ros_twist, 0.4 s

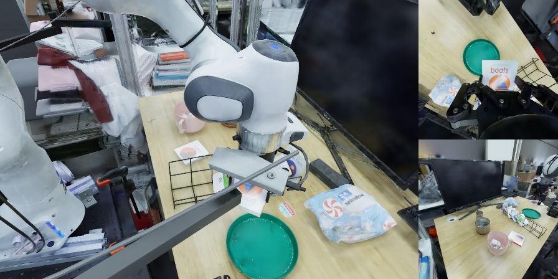R 448 -229 172, -2 1 -100, -60 80 2, 87. Camera 202 -527 667, 33 68 -66, 90 -43 0

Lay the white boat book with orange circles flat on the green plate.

twist: {linear: {x: 0.005, y: -0.084, z: -0.195}, angular: {x: -0.01, y: -0.01, z: 0.04}}
gripper: {position: 0.075}
